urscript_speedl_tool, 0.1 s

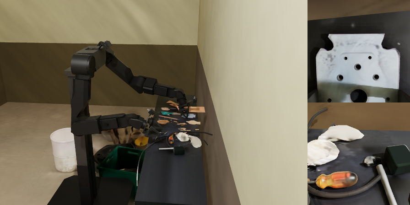R 33 713 1472, 92 38 -10, -10 -3 -99, 99. L 244 787 1901, 34 94 -6, -20 1 -98, 76. Camera 803, 0 34 94, 100 0 0

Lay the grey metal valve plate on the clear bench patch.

speedl(in_tool([0.000, 0.000, 0.000, 0.00, 0.00, 0.00]), a=5) # right
rq_move(3) # right
speedl(in_tool([0.000, 0.000, 0.000, 0.00, 0.00, 0.00]), a=5) # left
rq_move(105) # left
